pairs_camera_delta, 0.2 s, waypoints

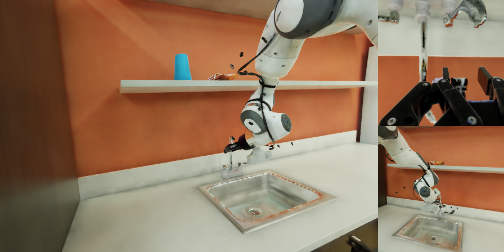R 205 124 937, -42 40 81, -86 11 -50, 40. Camera 421, -5 -99 -13

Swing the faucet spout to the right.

position x=-19 y=-13 z=+5 rotation rx=+1.5 ry=+1.4 rz=+0.8 grip=+1
